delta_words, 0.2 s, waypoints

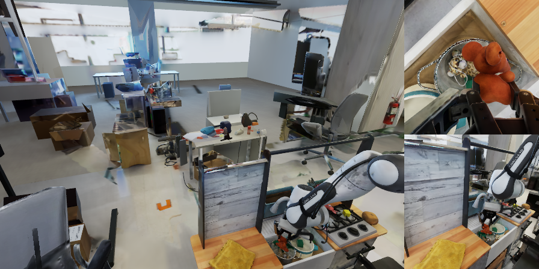R 425 930 704, -16 99 -4, -89 -13 44, 36. Camera 972, 0 41 91, 100 0 0

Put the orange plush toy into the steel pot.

R left 1 down 16 away 14 cw 1 tipleft 1 close 36
